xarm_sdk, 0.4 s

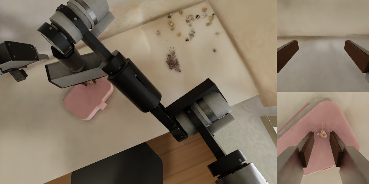R 417 38 69, 0 11 -99, 33 -94 -11, 23. L 467 203 121, 35 -5 -94, -29 94 -16, 74. Camera 281 -143 620, 18 3 -98, 2 -100 -3
right.set_servo_cartesian([416.7, 38.3, 69.1, -174.0, -1.8, 19.0])
right.set_gripper_position(268)
left.set_servo_cartesian([467.3, 202.6, 121.0, -170.4, 18.4, -159.9])
left.set_gripper_position(844)

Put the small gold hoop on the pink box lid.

right.set_servo_cartesian([417.3, 38.6, 87.9, -173.9, -1.9, 19.0])
right.set_gripper_position(259)
left.set_servo_cartesian([467.3, 202.6, 121.1, -170.4, 18.4, -159.9])
left.set_gripper_position(849)
